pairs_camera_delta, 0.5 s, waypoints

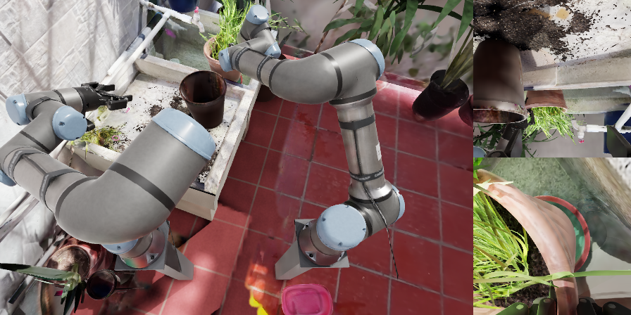R -15 -422 1224, -30 27 91, 49 87 -10, 13. L -387 -221 905, 48 -34 81, -82 -50 28, 83. Camera 1080, -1 -48 -88

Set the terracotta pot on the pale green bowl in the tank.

R: position x=-1 y=+15 z=+17 rotation rx=+0.0 ry=+0.1 rz=-0.1 grip=-13 | L: rotation rx=+0.0 ry=-0.1 rz=+0.0
